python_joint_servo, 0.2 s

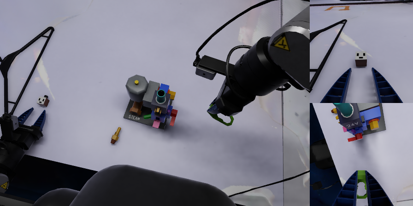R joints -107 -71 76 -96 57 -86 70, 353 -127 245, -9 26 -96, 95 -28 -16, 15. L joints 3 94 -74 -108 -81 65 -72, 284 470 22, 94 1 -34, 2 -100 0, 44. Camera 127 -17 776, 36 8 -93, 22 -98 0
right.servo_j([-1.862, -1.233, 1.322, -1.678, 1.003, -1.507, 1.217])
right.gripper.move(0.015)
left.servo_j([0.046, 1.648, -1.295, -1.882, -1.413, 1.143, -1.259])
left.gripper.move(0.044)

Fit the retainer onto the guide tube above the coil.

right.servo_j([-1.946, -1.169, 1.376, -1.614, 0.966, -1.496, 1.248])
right.gripper.move(0.000)
